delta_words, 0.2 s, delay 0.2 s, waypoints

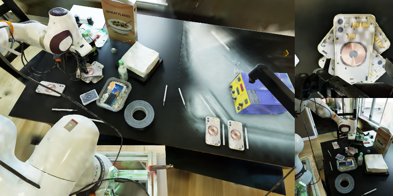R -324 746 563, 0 100 -1, -15 1 99, 89. Camera 809, 3 90 44, 100 -4 0

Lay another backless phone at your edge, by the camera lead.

R right 1 down 26 near 2 cw 1
